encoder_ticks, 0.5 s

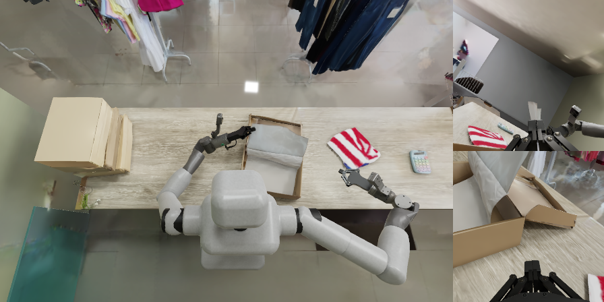R joints -89 60 63 -79 71 -37 80, 234 -492 193, 62 72 -32, 78 -58 22, 0. L joints -24 21 40 -86 -76 13 -49, 422 -85 263, 16 -88 45, -82 14 56, 1. Camera -38 41 1222, 34 0 -94, 0 -100 0
1031,2730,2767,1149,2857,1623,2954,0,1777,2283,2499,1074,1183,2198,1490,1

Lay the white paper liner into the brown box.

1031,2730,2767,1149,2857,1623,2954,0,1740,2226,2498,1220,1193,2229,1449,0
